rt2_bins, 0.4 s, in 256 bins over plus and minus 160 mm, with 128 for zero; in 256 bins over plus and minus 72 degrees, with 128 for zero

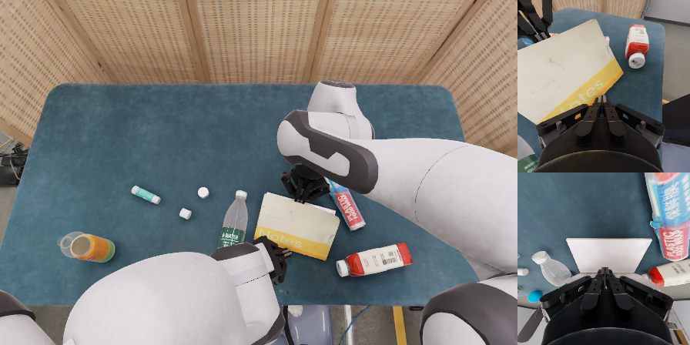R 468 -108 87, -52 11 -84, -20 -98 0, 1. L 337 -81 28, 33 -62 -71, -88 -48 1, 1. Camera 251 -15 857, 35 2 -93, 8 -100 0

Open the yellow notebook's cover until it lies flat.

0 104 133 149 128 126 129 255 126 176 178 137 132 119 255
